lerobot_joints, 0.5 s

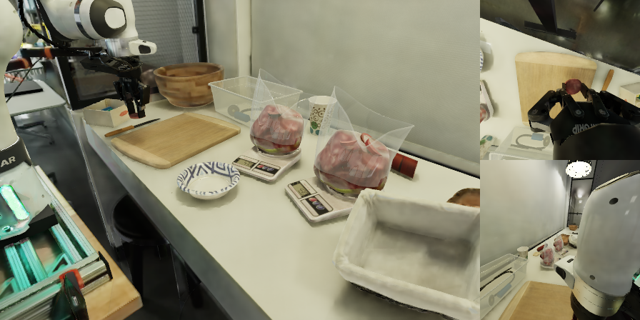R joints 44 6 -14 -150 1 157 17, 376 216 112, 0 0 -100, -21 98 0, 44. Camera 1 -667 416, 59 66 -47, 73 -68 -3
{"j1.pos": 43.5, "j2.pos": 5.9, "j3.pos": -13.6, "j4.pos": -150.1, "j5.pos": 0.9, "j6.pos": 156.5, "j7.pos": 16.7, "grip.pos": 49}

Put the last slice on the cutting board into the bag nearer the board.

{"j1.pos": 31.1, "j2.pos": -8.4, "j3.pos": -24.4, "j4.pos": -156.0, "j5.pos": -0.2, "j6.pos": 149.0, "j7.pos": -5.1, "grip.pos": 3}
